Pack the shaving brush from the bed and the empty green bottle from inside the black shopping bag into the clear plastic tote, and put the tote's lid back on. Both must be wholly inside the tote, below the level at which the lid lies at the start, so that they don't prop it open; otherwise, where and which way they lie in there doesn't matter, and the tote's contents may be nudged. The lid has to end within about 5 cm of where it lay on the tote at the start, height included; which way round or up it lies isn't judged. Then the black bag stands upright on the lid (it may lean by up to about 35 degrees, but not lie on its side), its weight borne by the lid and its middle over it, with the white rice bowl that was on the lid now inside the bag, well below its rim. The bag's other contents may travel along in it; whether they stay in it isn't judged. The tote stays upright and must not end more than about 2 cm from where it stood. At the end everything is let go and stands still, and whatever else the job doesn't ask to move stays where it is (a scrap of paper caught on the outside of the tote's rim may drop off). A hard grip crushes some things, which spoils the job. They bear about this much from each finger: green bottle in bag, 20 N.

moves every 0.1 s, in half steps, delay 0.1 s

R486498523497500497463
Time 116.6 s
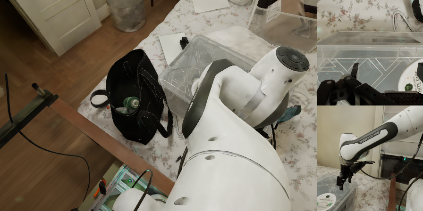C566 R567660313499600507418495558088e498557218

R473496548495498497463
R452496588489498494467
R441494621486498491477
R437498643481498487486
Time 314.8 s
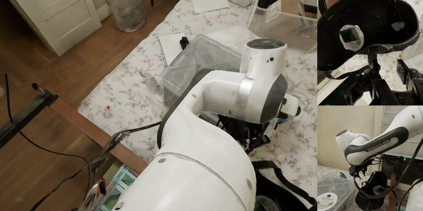C566 R576650284525589462481543588034e488558218

R439524658480464507500
R441530663480470504500
R442532668481472503500
R442536671480474502500
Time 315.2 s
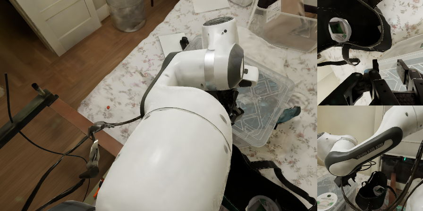C566 R565652302531587461466549580034e493557225

R442538673480476499500
R440540675479476497500
R439544679478476496500
R439544673475476493500
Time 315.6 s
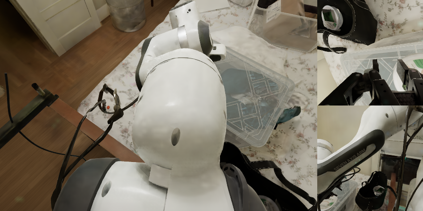C566 R552655323539582459456556570034e503559241

R441544669475474490500
R447542652471474485500
R451538636467474481500
R469542604465476478500
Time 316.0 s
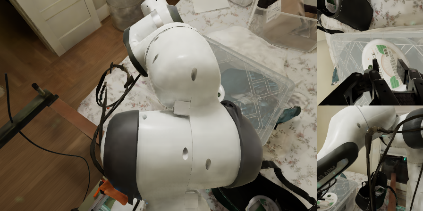C566 R540659346553572456451569553034e510568264

R483546581463476476500
R511556549470482481500
R531562523477488489500
R536548514483494496500
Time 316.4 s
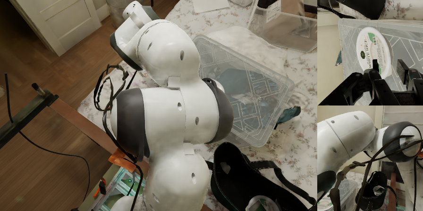C566 R536663354567557453456582537034e509578278

R532530512489496499500
R522516516493496501500
R515510517494496502500
R512510516494496502500
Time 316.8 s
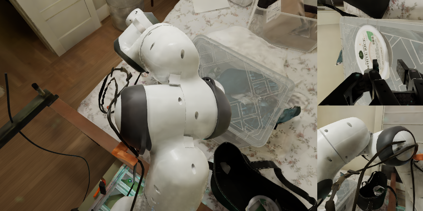C566 R539667354569554451458584534034e510581281

R512510516494496502500
R509512516494498502500
R505514512
R502512509
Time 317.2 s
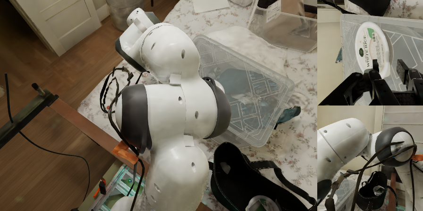C566 R540667355569554452456584532034e510581281

R500506506
hold
R497496500
R499494498
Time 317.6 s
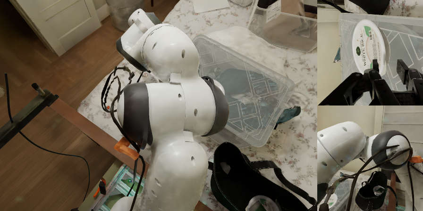C566 R540669356569553451456584530034e510583284

R500496497
R502498496
R502498496
R502498496
R502498496
R500498497
R500498497
R511508488
R523516480503498500500
R533524474
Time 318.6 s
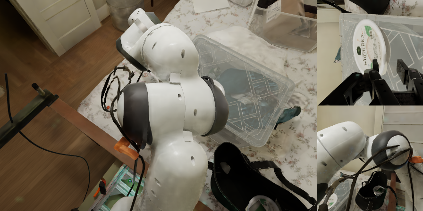C566 R540669356569553450456585530034e510583283

R537528473
R528524481506498500500
R516516488506496500500
R506510495506496500500
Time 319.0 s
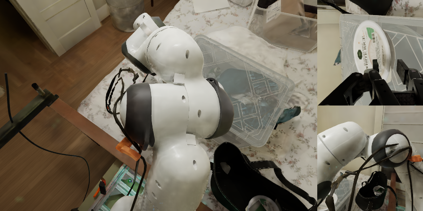C566 R545671352568553449457585530034e511582282

R502508499507496499500
R502508499507496499500
R500508500507496499500
R502506499506498500500
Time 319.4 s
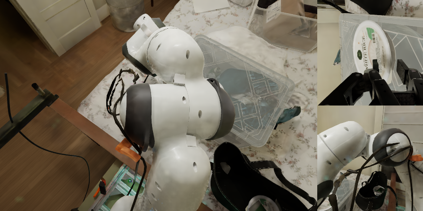C566 R545672352569553450456585530034e512582281

R503504497
R503502497
hold
hold
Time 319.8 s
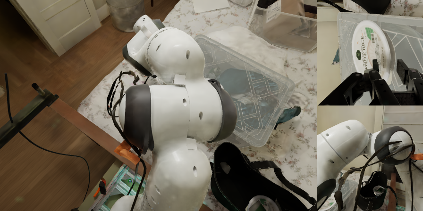C566 R545672352569554452456584531034e512580280

R497502503
R497502503
R497502503
R497502503
R497502503
R497502503
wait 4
R498502501500500500466
R498502501500500500466
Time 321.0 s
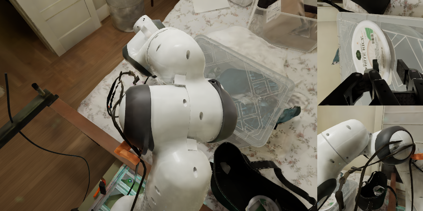C566 R545672352569554452456584531032e512580280

R500502503500500500470
R501502502500500500479
R501502502500500500489
R501502502500500500489
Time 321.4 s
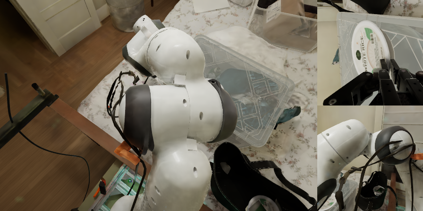C566 R545672352569554452456584531011e512580280

R501502502500500500489
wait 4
R498484501498500501490
R495466504498500504490
R494448502497498508490
R493430501495496515490
R494404490489492530490
R493382477487490543491
